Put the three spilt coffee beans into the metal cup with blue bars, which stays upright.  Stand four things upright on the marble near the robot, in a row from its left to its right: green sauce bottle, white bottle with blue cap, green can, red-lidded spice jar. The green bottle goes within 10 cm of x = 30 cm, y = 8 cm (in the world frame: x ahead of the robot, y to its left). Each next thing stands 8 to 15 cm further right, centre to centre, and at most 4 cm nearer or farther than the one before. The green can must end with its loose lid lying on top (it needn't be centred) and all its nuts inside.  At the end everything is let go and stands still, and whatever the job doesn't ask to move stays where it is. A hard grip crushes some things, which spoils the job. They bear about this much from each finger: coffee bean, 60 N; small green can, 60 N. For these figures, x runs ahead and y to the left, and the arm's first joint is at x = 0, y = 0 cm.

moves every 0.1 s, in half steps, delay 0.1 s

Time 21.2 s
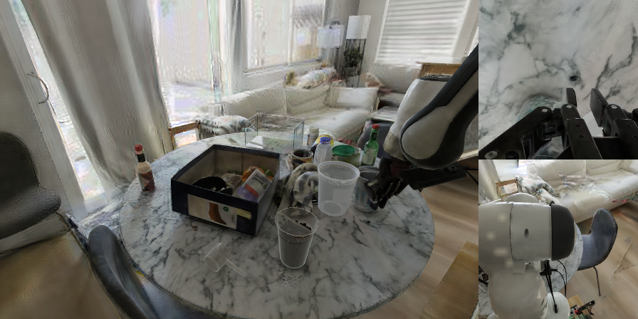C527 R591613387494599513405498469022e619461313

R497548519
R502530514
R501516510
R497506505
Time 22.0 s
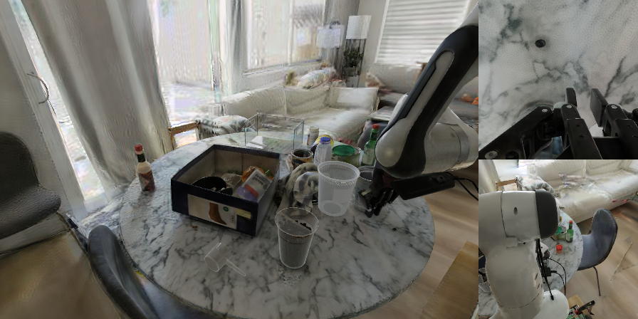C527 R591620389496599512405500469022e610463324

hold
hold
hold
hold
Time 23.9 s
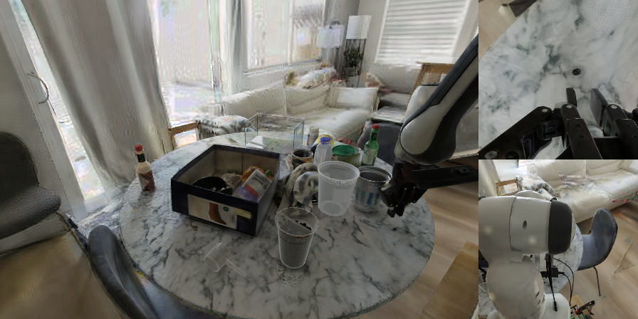C527 R605619384500600501402500482022e618461318

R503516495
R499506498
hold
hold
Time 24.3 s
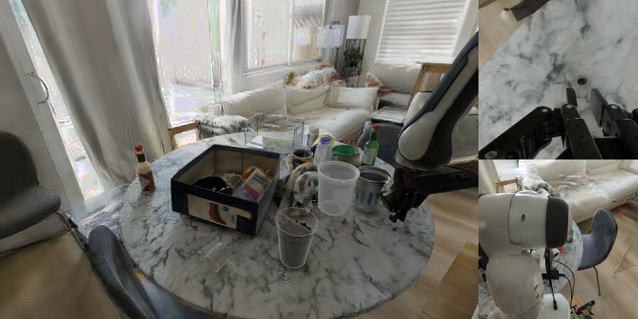C527 R606621383500600500402500482022e617462321

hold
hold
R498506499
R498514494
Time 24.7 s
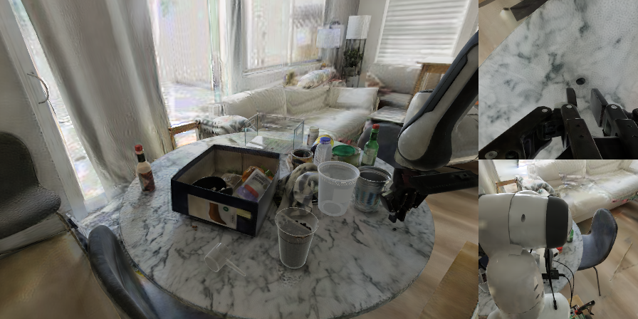C527 R605621383500600500402500481022e616462321

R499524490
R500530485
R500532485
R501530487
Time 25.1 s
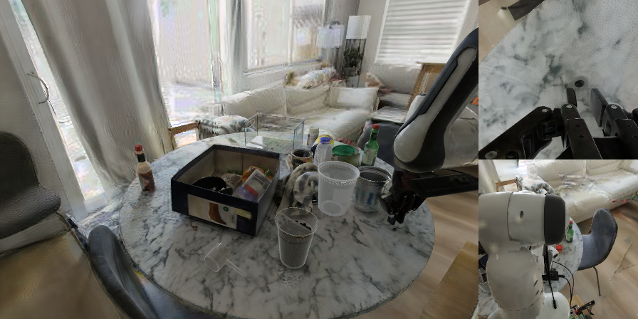C527 R605623383500600500402500482022e615463323

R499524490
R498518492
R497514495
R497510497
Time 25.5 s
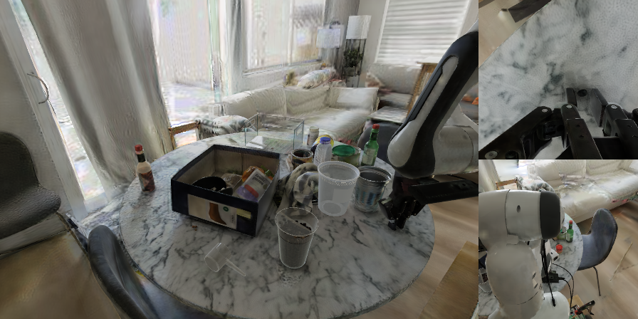C527 R605626382500600500402500482022e611464327

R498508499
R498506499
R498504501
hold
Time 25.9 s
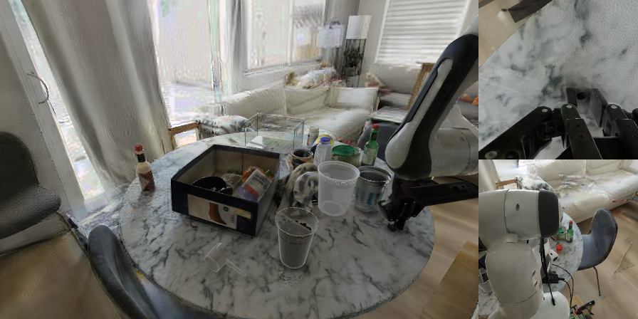C527 R605627381500600500402500482022e611464327

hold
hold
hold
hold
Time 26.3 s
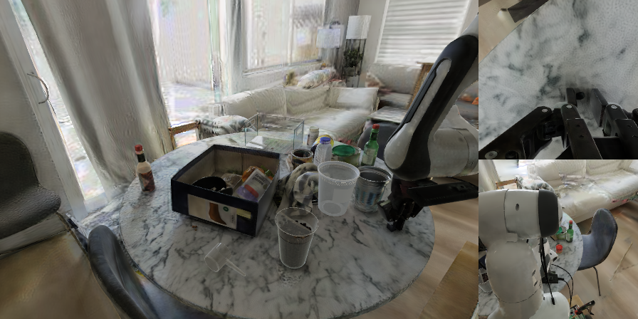C527 R605627382500600500402500481022e610464328

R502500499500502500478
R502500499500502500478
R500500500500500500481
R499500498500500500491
